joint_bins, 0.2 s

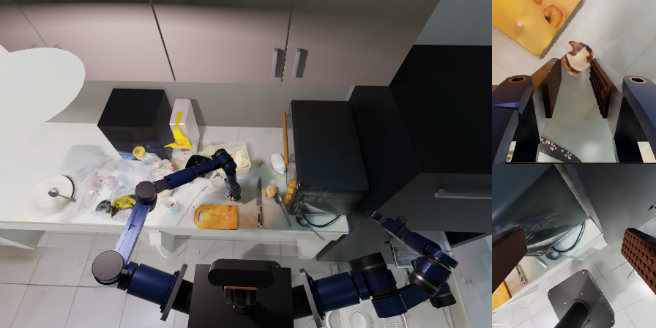R joints 99 -45 -150 -56 -146 -84, 236 -506 400, 56 -1 -83, -51 -79 -34, 75. L joints 1 84 -47 80 -74 -5, 470 76 43, 0 -1 -100, 75 66 0, 26. Camera -99 -22 1343, 52 3 -86, 4 -100 -1

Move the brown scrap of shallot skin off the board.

128 128 128 128 128 128 255 132 131 132 130 131 129 0
